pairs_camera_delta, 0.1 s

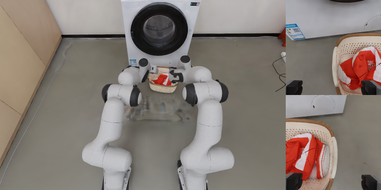R 326 -177 1404, 9 28 96, 98 15 -14, 78. L 39 -208 1436, 12 10 99, 98 15 -14, 78. Camera 1307, -3 -57 -82

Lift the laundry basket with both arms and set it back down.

R: position x=+10 y=+5 z=+47 rotation rx=+0.9 ry=+0.2 rz=+0.4 | L: position x=+12 y=-1 z=+50 rotation rx=+5.3 ry=+1.3 rz=+0.0
